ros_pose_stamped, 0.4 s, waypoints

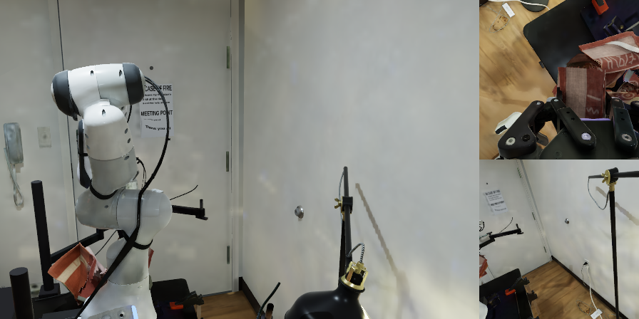R 33 276 153, 9 -25 -96, -56 -82 15, 54. Camera -24 -1216 850, 26 93 -26, 96 -27 0
pose: {position: {x: 0.0333, y: 0.2758, z: 0.1528}, orientation: {x: 0.949, y: -0.285, z: 0.081, w: 0.105}}
gripper: {position: 0.0542}

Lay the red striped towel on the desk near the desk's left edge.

pose: {position: {x: 0.0341, y: 0.2819, z: 0.1285}, orientation: {x: 0.951, y: -0.278, z: 0.045, w: 0.129}}
gripper: {position: 0.0137}
